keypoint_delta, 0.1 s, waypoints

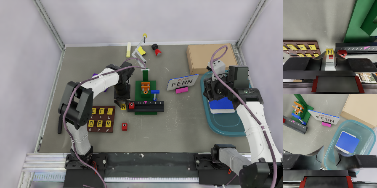R 277 759 436, -31 70 64, 90 0 43, 39. L -127 905 448, 1 100 1, 100 -1 -1, 26. Camera 959, -3 87 49, 100 4 0

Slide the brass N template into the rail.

R499499501498502498506501502 L508502501489501498510501498
